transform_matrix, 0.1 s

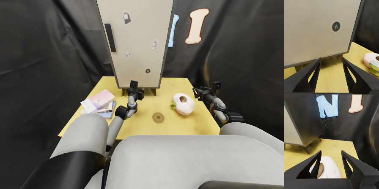R 505 -339 221, 97 22 -6, 22 -98 -1, 59. L 518 81 219, 94 -34 -7, -34 -94 1, 60. Base. Camera 63 61 597, 71 1 -70, 0 -100 -1
right matrix: 0.060 0.219 0.974 0.505 0.007 -0.976 0.219 -0.339 0.998 -0.006 -0.060 0.221; gripper: 0.059
left matrix: 0.064 -0.344 0.937 0.518 -0.017 -0.939 -0.343 0.081 0.998 0.006 -0.066 0.219; gripper: 0.060
base: 0.000 0.000 0.000

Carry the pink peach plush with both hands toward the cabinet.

right matrix: 0.048 0.228 0.973 0.502 0.012 -0.974 0.227 -0.349 0.999 0.001 -0.049 0.218; gripper: 0.047
left matrix: 0.059 -0.391 0.919 0.517 -0.017 -0.920 -0.390 0.059 0.998 0.008 -0.061 0.211; gripper: 0.048
base: 0.000 0.000 0.001
